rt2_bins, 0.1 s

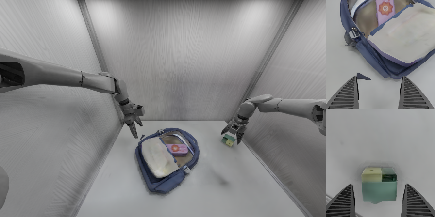R 534 -524 56, 8 -10 -99, 78 62 0, 111. L 506 199 179, 1 -19 -98, -99 12 -3, 98. Base. Camera 46 26 675, 83 0 -55, -1 -100 0

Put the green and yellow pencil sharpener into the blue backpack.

0 128 128 127 128 128 128 15 128 128 128 128 128 128 47 128 128 128
